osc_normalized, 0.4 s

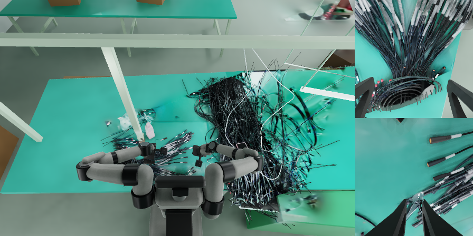R 367 -145 90, 21 25 -94, 13 95 28, 18. L 290 162 212, -4 -3 -100, -100 4 4, 89. Camera -189 27 1374, 56 -3 -83, -2 -100 2

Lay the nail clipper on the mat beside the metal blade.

[0.531, 0.465, 0.002, 0.247, -0.058, -0.672, 0.70, 0.000, 0.000, 0.000, 0.000, 0.000, 0.000, -0.98]
